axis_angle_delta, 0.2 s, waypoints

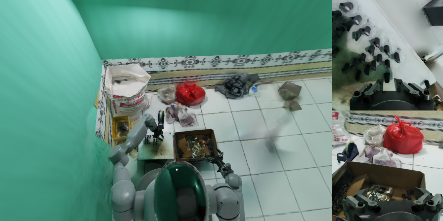R 315 -324 255, 80 24 -55, 29 -96 2, 97. L 456 53 134, -28 -35 -89, 79 -61 0, 22. Camera 46 35 1534, 44 -2 -90, -4 -100 0

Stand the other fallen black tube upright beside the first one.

left position: -0.2 0.0 -0.4; rotation: 0.39 0.52 0.76 0.2; gripper: 0.3
